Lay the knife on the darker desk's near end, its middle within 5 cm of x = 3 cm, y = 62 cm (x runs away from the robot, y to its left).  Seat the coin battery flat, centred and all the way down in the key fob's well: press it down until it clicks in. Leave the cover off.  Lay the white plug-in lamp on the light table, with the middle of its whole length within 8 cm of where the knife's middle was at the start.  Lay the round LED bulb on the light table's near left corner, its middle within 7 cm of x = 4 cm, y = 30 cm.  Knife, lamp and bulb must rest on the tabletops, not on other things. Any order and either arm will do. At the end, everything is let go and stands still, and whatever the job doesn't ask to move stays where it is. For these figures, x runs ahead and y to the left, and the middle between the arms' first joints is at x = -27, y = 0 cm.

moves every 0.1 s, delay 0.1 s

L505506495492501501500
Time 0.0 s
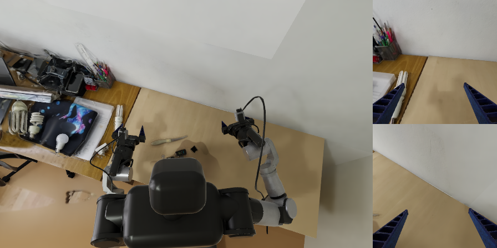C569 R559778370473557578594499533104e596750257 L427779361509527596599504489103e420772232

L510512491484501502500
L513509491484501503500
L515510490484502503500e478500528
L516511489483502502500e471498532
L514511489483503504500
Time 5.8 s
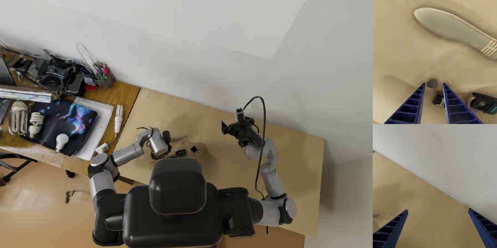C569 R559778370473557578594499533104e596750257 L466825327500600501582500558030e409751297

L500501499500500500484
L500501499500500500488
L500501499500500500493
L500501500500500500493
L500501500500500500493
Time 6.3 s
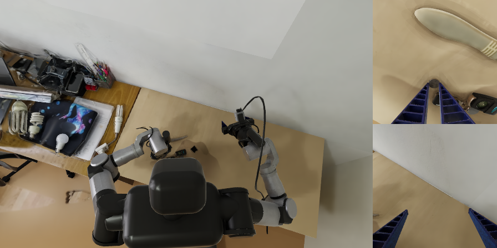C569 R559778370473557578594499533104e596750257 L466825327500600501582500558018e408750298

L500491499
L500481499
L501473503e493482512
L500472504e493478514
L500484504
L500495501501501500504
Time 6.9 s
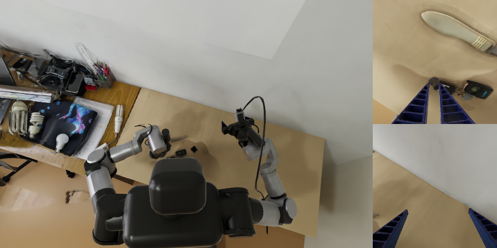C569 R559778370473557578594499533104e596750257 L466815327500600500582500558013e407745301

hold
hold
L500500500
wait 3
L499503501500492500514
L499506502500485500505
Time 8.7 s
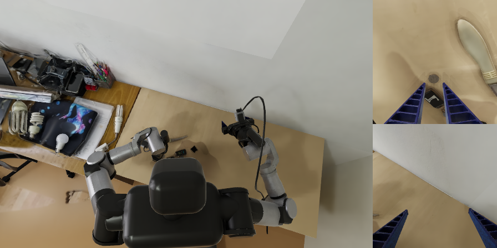C569 R559778370473557578594499533104e596750257 L465822328499600500542501591031e406747299

L500506501
L500506500
L501506499
L502507499
L501505499
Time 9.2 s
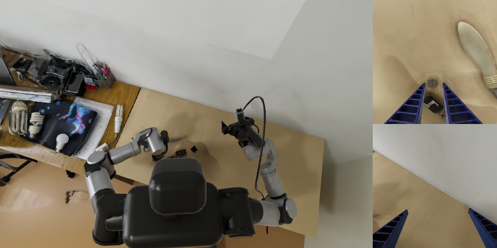C569 R559778370473557578594499533104e596750257 L465825329499600500541500591031e406747299

L501502498
hold
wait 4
L501501500
L501501500500500499492
L501501500500500500492
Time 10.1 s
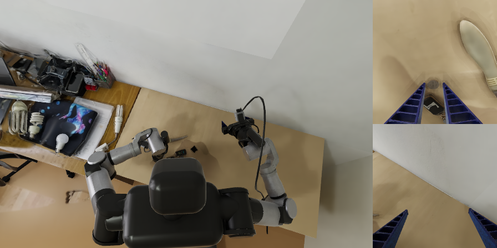C569 R559778370473557578594499533104e596750257 L466825328500600500542500591029e406747299

L499500500500500500484
L499500499500500500487
L499500500500500500492
L500500500500500500493
L500500500500500500493
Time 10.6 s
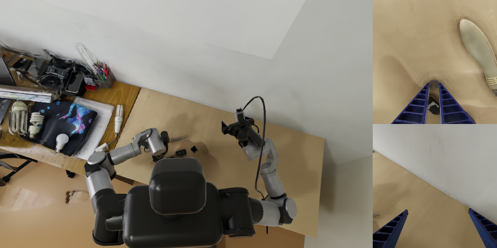C569 R559778370473557578594499533104e596750257 L466825328499600500542500591018e406747299

L500500500500500500493
L499490500
L499481501
L501473504
L501472503
L501483503
L501494503e498493504
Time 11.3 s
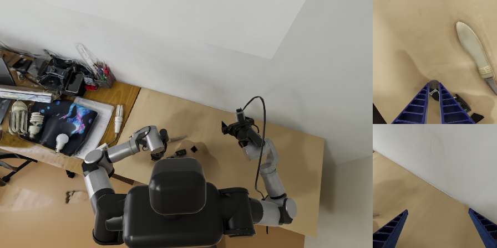C569 R559778370473557578594499533104e596750257 L465816328499600500542501591018e404744300

L501498501e499494503
L501498502
hold
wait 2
L513500502501496500490
L525500503500492500490
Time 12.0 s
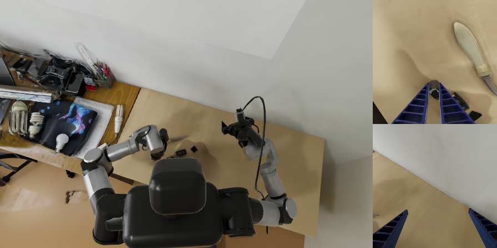C569 R559778370473557578594499533104e596750257 L467815329499600501539500592018e406743302

L529501502499491500504
L525501503500490500500
L521501502500490500490e518497508
L517502502500490501490e515494508
L513501502500490501504
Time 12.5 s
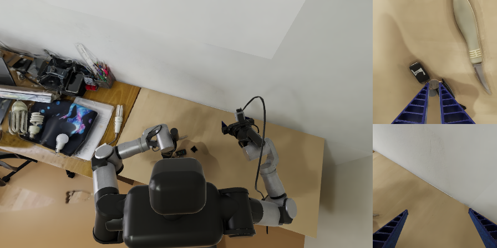C569 R559778370473557578594499533104e596750257 L479815331500600500521500598018e416744305

L511501500500490500500
L509501501500490500490
L509501501500490500490
L508501501500490501504e508495504
L508500501500490500500e508494505
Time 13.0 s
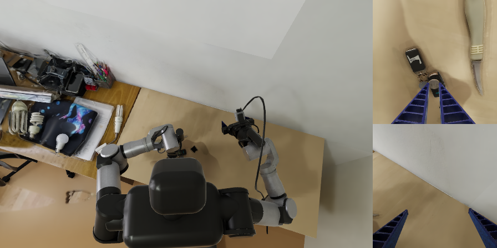C569 R559778370473557578594499533104e596750257 L485816331499600500502500600018e421744307

L505500501500495500490
L505501500500496500490
L506501500500493501504
L506501500500494501500
L505500501500494500490
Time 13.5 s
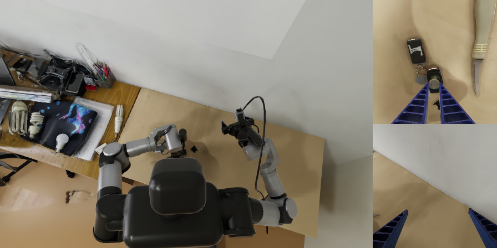C569 R559778370473557578594499533104e596750257 L488816332499600500490500600018e424743308

L506500501500492500490e505494504
L506500501500493500504e505493505
L502501501
L500501499499500500490
hold
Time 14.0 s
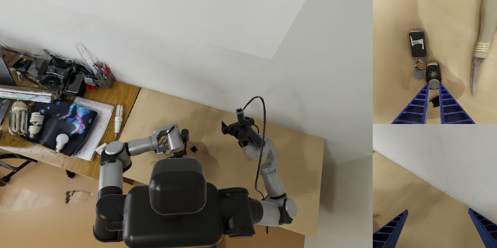C569 R559778370473557578594499533104e596750257 L489816332499600500482500598018e425742309

L500501500500500500504
hold
L500500500500500500490
hold
L500500500500500500504
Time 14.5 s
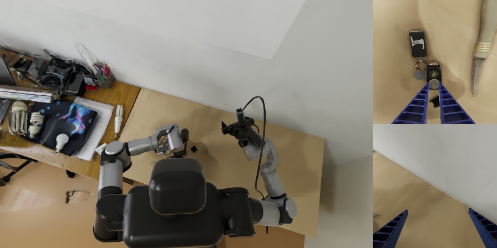C569 R559778370473557578594499533104e596750257 L490816332500600500482500598018e425742309

L500503500
L500506500500500500490
L500506499
L499506499500500501504
L500507499
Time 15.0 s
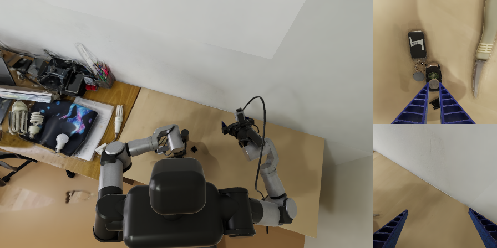C569 R559778370473557578594499533104e596750257 L489818332499600500482500598018e425742308

L500506499500500500490
L500506499
L499507500500500500504
L499506499
L500504499499500500490
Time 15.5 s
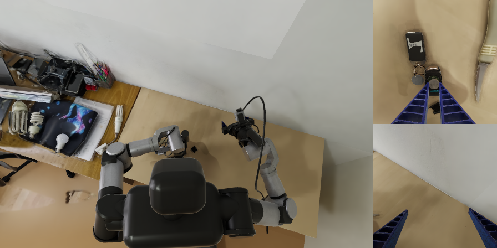C569 R559778370473557578594499533104e596750257 L489820332499600500482500598018e426743308

L500504499
L500503500500500500514
L500502500500500500510
L500501499500500500506
hold
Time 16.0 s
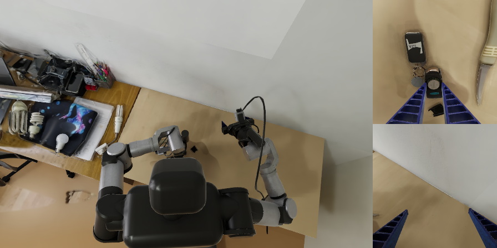C569 R559778370473557578594499533104e596750257 L489821332499600500482500598028e426744308

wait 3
L500498500
L500495500
L500493500
L499492502
L499495502500500500495
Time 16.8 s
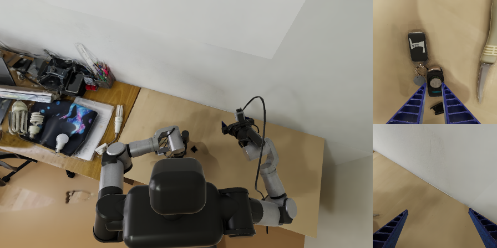C569 R559778370473557578594499533104e596750257 L489820332499600500482500598028e426743308

L499497502500500500495
L500499502500500500474
L500499502500499500477
L500501502500499500490
L500502501
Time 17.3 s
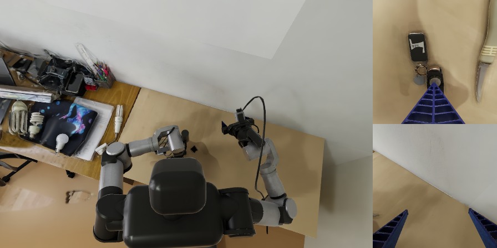C569 R559778370473557578594499533104e596750257 L489820332499600499482500598000e426743308

L500504501
L500505500
L500505499
L500505499
L500505499
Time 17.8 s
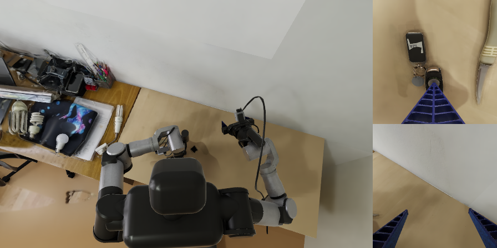C569 R559778370473557578594499533104e596750257 L489821332499600500482500598000e426743308

L500505499
L500504500
L499504500e499497502
L499505500
L500500500
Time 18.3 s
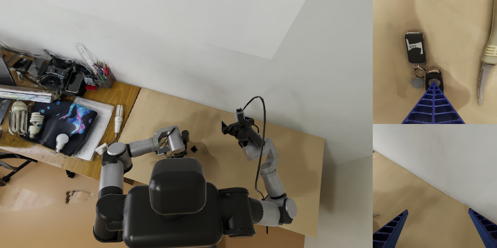C569 R559778370473557578594499533104e596750257 L490822332500600500482500598000e426743308

hold
hold
hold
L500495500
L500489500
L501479501
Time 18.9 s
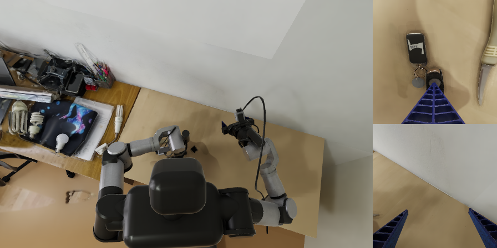C569 R559778370473557578594499533104e596750257 L490820332499600499482501598000e426742309

L500472502
L501481502
L501493502
L499499501
L499499501
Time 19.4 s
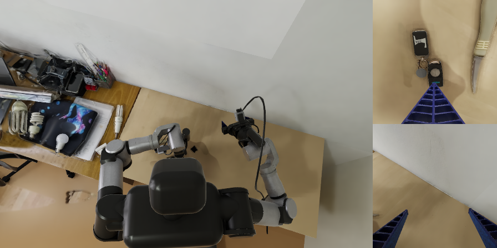C569 R559778370473557578594499533104e596750257 L490814332499600499482500598000e425739310

L499499501
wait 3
L491500510500500500514
L482500519500500501507
L477500525500499502507
L478500525
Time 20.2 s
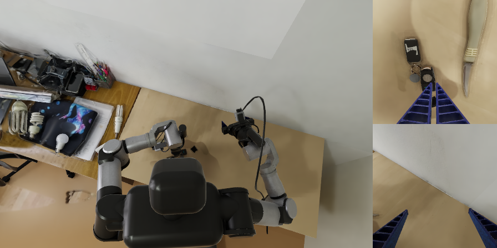C569 R559778370473557578594499533104e596750257 L484813338498600499483501599008e423738311

L481500522500499502507
L484500517500499503505
L489500513500500502508
L490500511500500502506
L492500510500500502509
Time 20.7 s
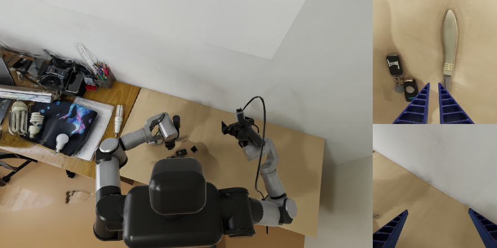C569 R559778370473557578594499533104e596750257 L476814346494600498483501599019e422735312

L493500508500500502506
L494500507500500502508
L494500507500500502506
L497501504
L497501503500500502506
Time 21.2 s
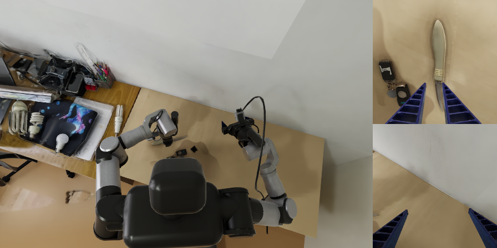C569 R559778370473557578594499533104e596750257 L472813349491600498482500598030e422734312

L496501503500500502505
L496501504
L496501504500500502506e502493503
L495500505500500502506e503492504
L494500507
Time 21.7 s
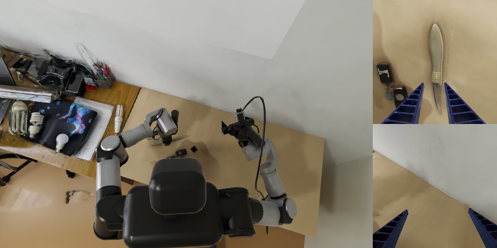C569 R559778370473557578594499533104e596750257 L471813351489599498482500598039e423733313

L496501504
hold
hold
hold
L499511500
L499521499
